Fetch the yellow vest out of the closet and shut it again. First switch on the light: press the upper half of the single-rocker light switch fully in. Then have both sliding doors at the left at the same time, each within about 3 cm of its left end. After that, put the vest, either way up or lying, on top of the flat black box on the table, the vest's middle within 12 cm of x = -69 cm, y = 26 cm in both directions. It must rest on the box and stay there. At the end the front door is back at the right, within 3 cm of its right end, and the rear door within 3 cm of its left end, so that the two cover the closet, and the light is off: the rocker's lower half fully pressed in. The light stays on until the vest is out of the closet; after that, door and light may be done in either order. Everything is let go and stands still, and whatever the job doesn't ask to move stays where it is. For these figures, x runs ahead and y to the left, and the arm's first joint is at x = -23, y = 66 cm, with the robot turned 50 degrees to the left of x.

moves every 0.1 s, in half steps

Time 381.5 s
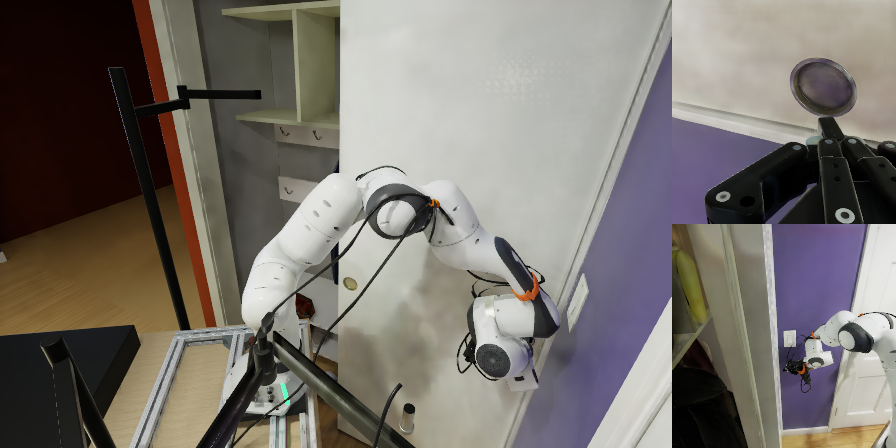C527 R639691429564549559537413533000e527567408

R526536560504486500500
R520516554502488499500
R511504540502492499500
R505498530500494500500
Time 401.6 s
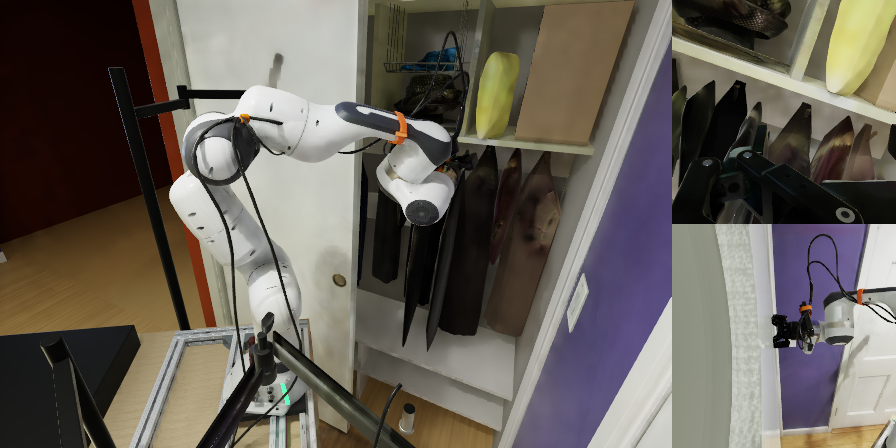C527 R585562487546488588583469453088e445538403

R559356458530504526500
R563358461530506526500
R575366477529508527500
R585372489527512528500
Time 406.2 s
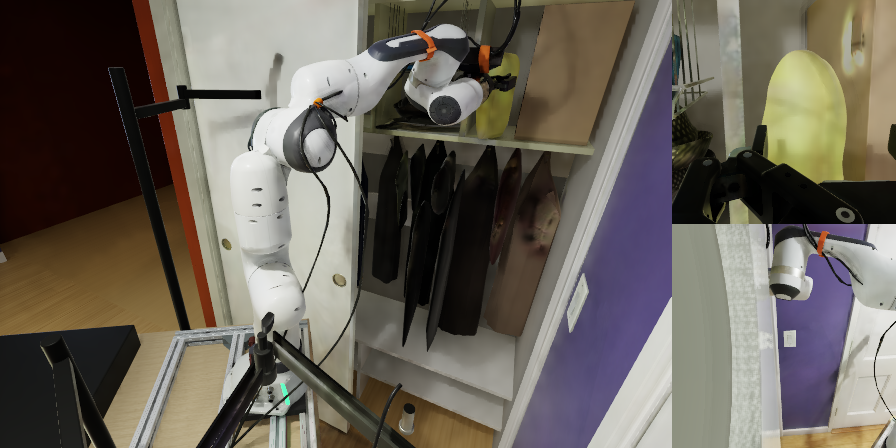C527 R615514516562484577578500437088e477538418

hold
hold
hold
R496500500
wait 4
R503468505
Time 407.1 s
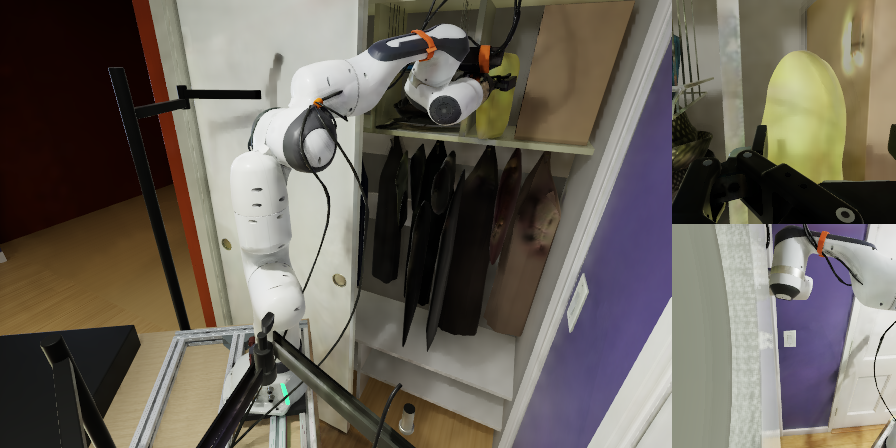C527 R615513516562484577578500437088e478538419

R509438514
R519410526
R529398539503502498500
R545412552506502499500
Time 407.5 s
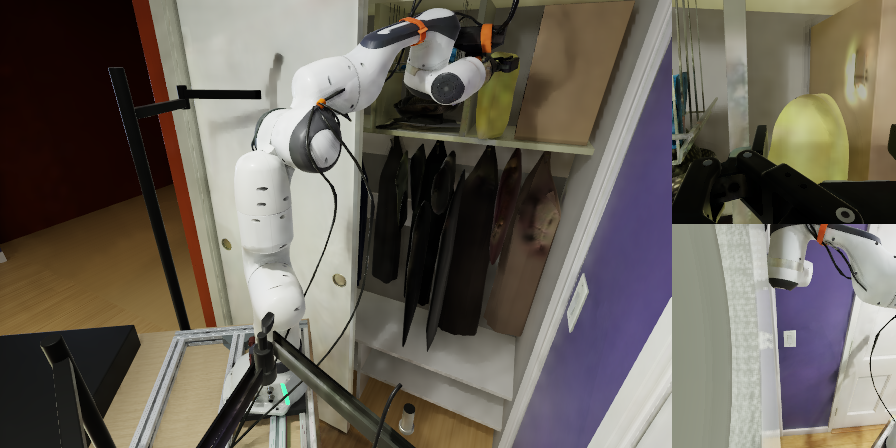C527 R615501518561484577578498438088e480539421

R555432562508502497500
R562462565508502497500
R562484565506500499500
R559498560
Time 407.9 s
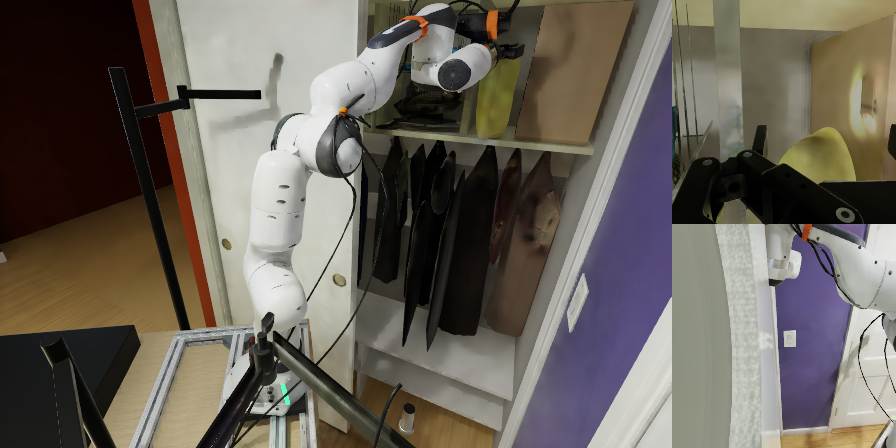C527 R621495525562483577578499437088e490543426

R552502557
R546506554
R537512552
R528528544502500499500
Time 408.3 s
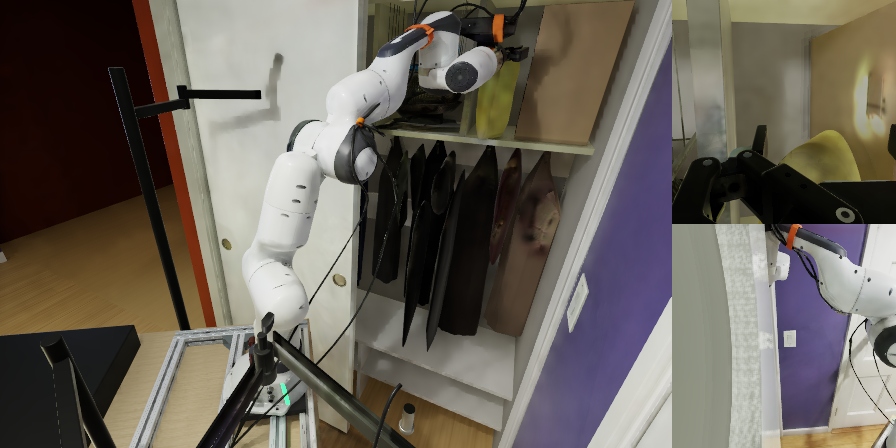C527 R627497530562482577578500437088e497547431

R520544535498500501500
R512554526497502502500
R506560520494502501500
R499572517494500501500
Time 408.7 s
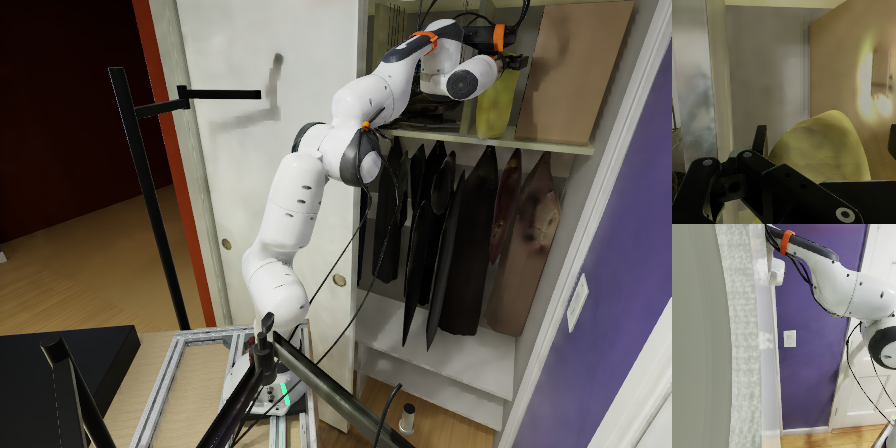C527 R629502533562484577578501437088e500549433

R499588513492500503500
R498604508492500503500
R496610505490500504500
R491612501490500504500
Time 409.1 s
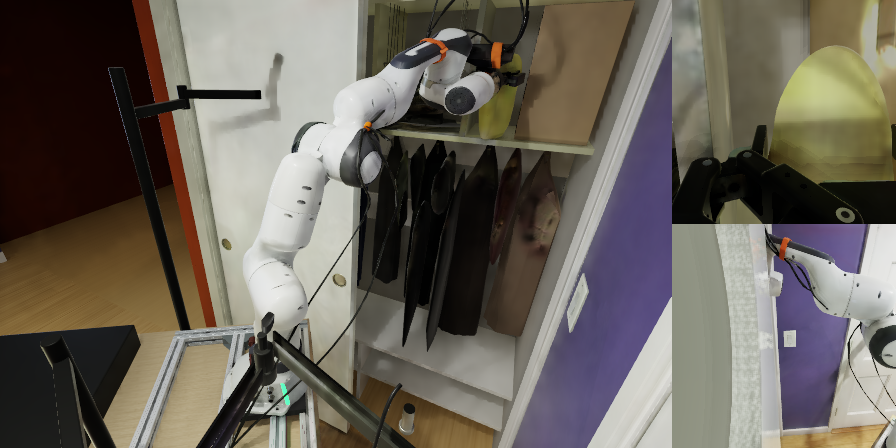C527 R630514534563486576577502437088e499549432

R488612500491498501500
R487622501489498502500
R489638505490498504500
R490620506490496504500
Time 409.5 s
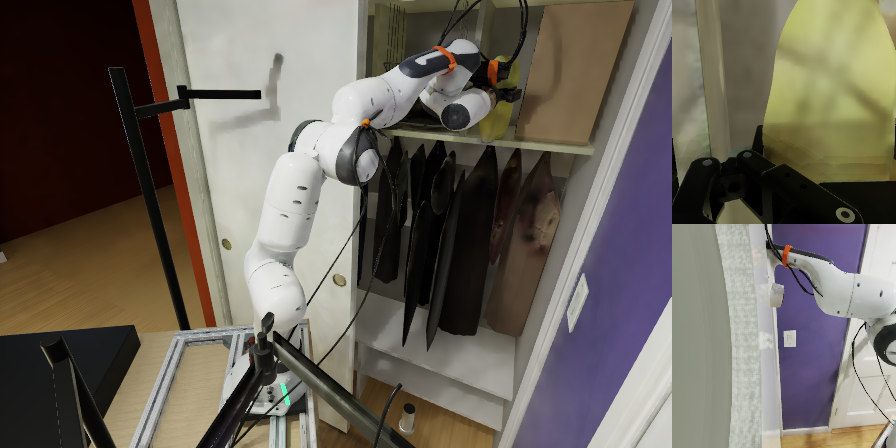C527 R631526534564488576577502436088e498547430

R488602507491496501500
R485572502494496499500
R481556500
R480538498
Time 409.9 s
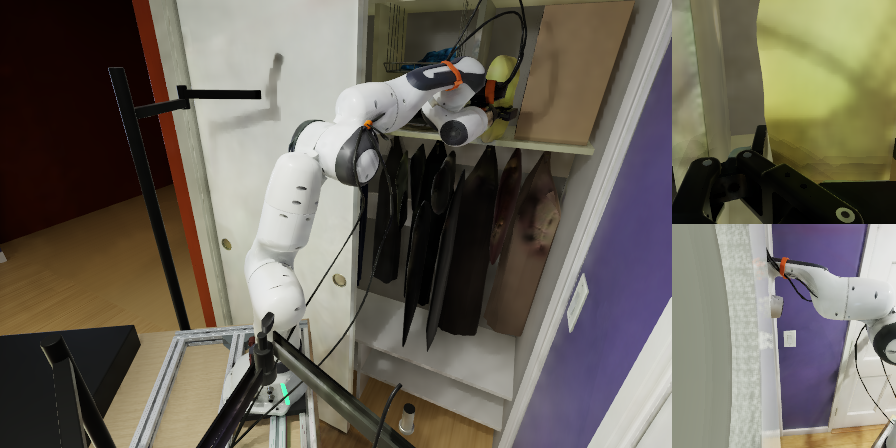C527 R631538535564492577577501436088e498547429

R482532497
R482528497
R483528496498496497500
R485528498
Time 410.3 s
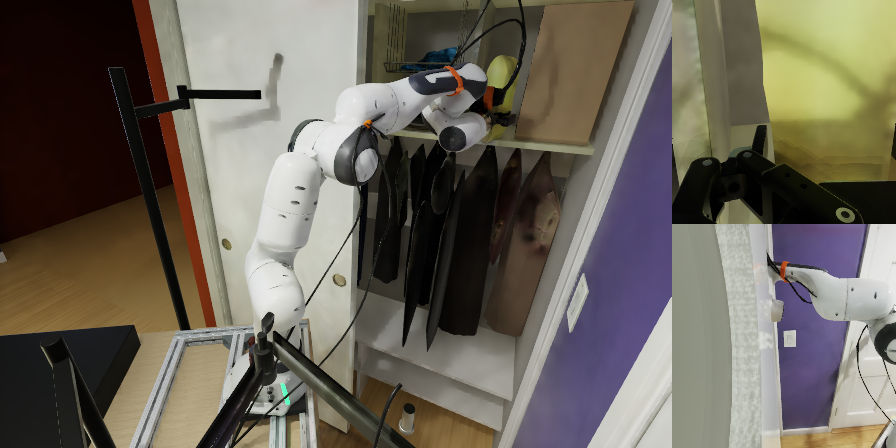C527 R631542535564493577577501436088e498547429

R485526498
R485524498
R486524497
R486520497
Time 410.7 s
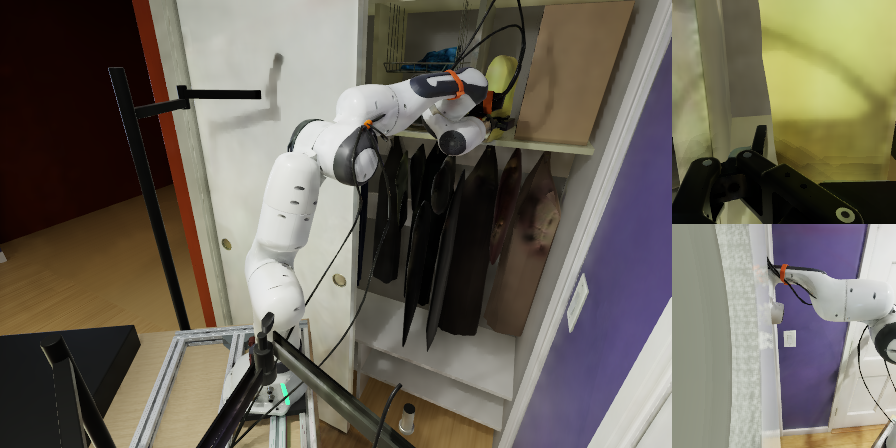C527 R631546535563494577577501437088e498547428

R486514497
R486508497
R486502497
R486500497
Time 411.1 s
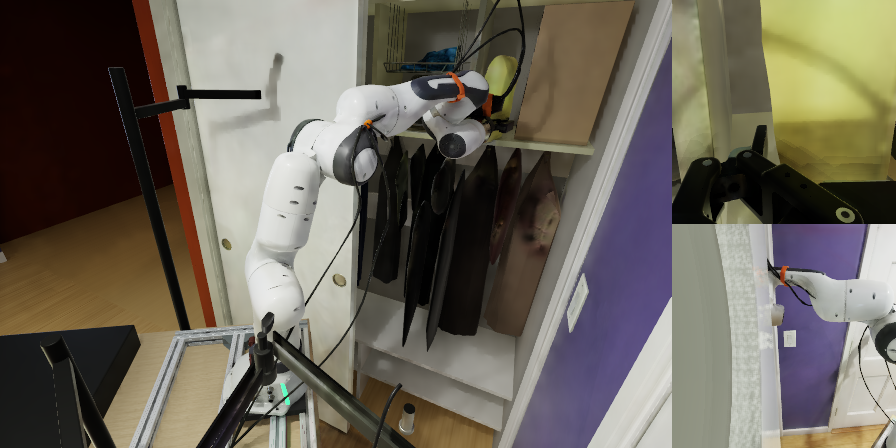C527 R630547535563493578578500437088e497546428

R488500496
R489500497
R491502501
R495502503
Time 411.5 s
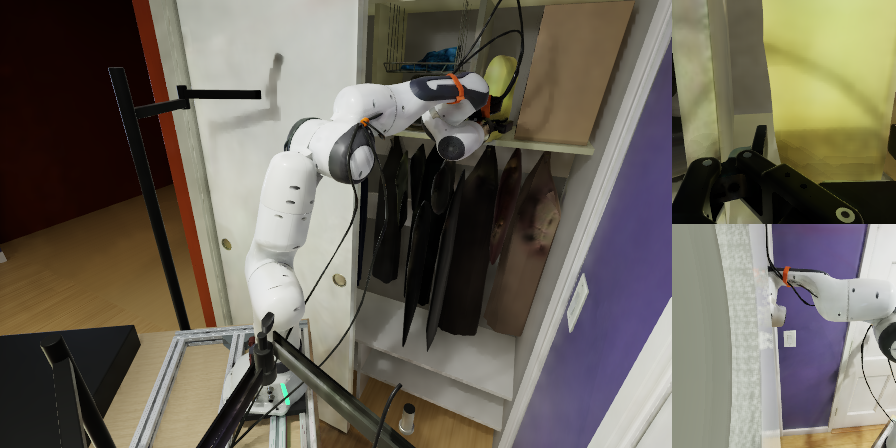C527 R629547534562492578578499437088e496545427

R499502506
R500502504
R503502505
R502502503
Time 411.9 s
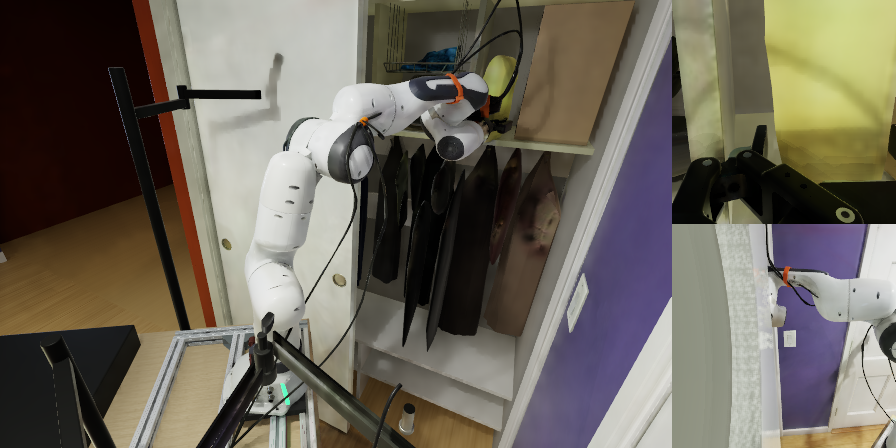C527 R628547534562492578578499438088e495545427

R502502503
R502500503
R504500502
R504500502
R504500502
R504500502
R504500502499500503460
R504500502499500503460
R506500501499500503460
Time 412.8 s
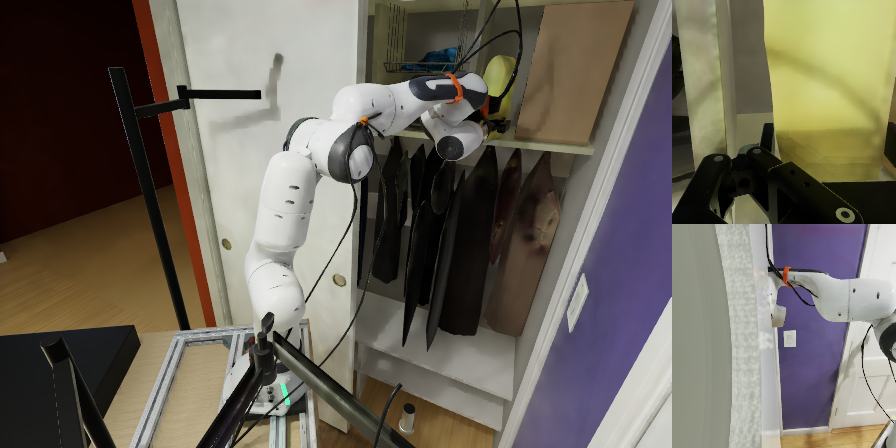C527 R628547534562492578578499438079e495545427

R506500501499500503460
R504500500499500503460
R504500500498502501460
R504500500
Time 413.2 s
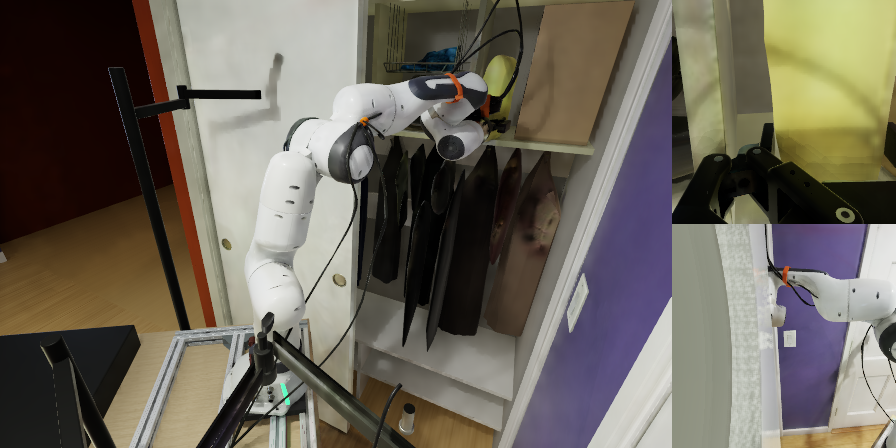C527 R628547534562493578578500438079e496545427

hold
hold
hold
R496480493
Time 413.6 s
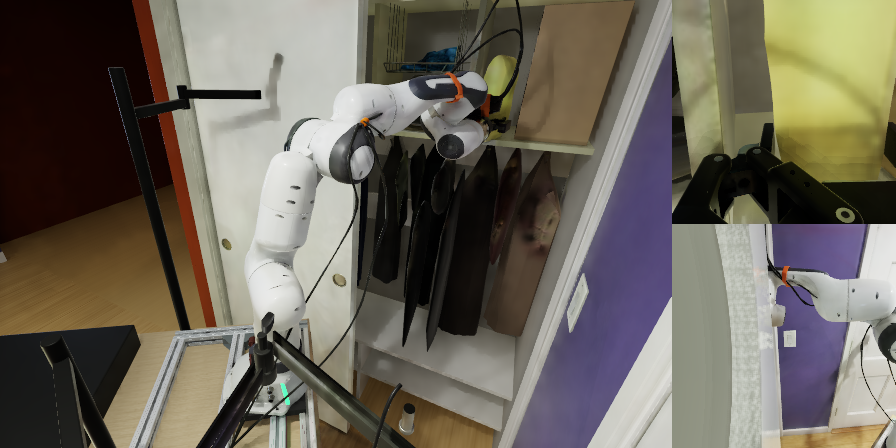C527 R629547534563493578578500437079e496545427

R490460488
R474452467
R457448447498502501490
R440456427498502504490
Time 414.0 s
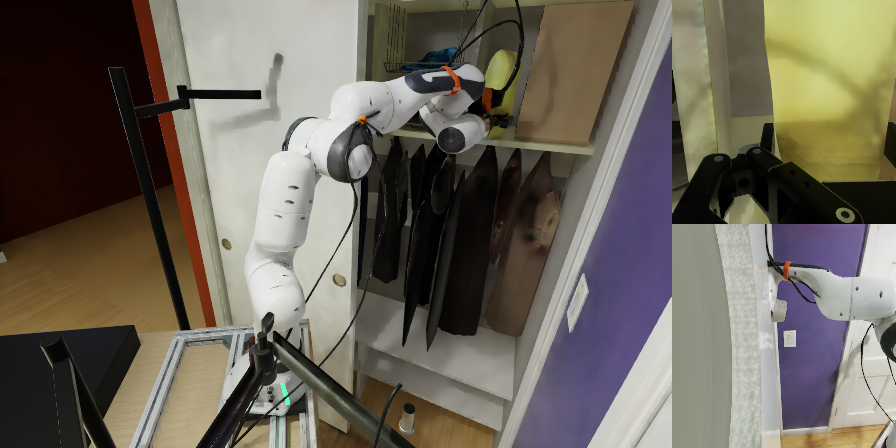C527 R628542531564495577577500436079e494544426

R423466411496502505490
R412478404493500504490
R403488405493500504490
R397494407493498504490
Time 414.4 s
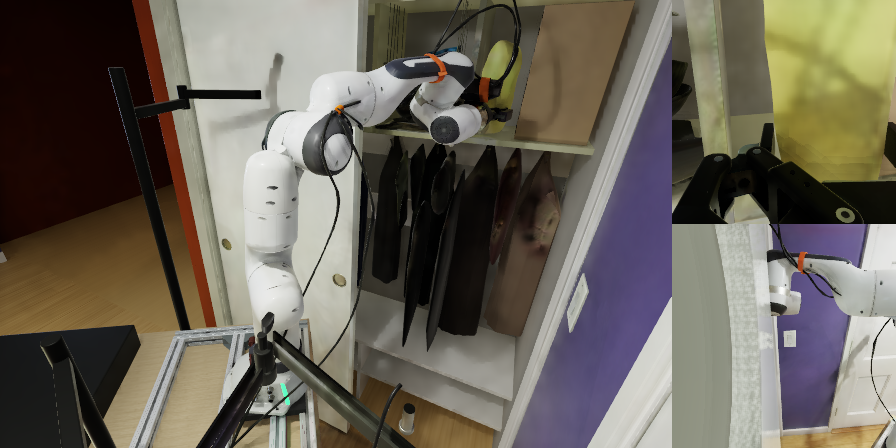C527 R621538521566498575575500434079e483540421

R391498410496496505490
R389496417498494504490
R384492421499492503490
R382488425500490500490
